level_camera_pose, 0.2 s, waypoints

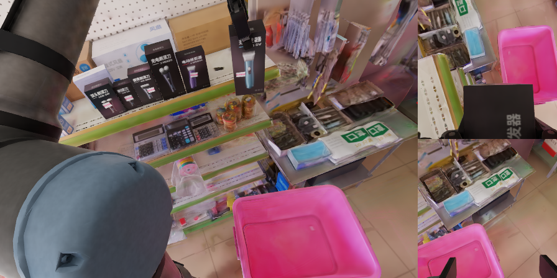R 439 326 177, 16 87 47, 95 -2 -30, 88. L 52 268 502, 25 97 0, -1 0 -100, 63. Camera 468, -12 79 60, 99 16 0
R610582294516587547595498470088 L513567375525597500499500400063

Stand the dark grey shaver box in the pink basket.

L523584377524597496481500402023
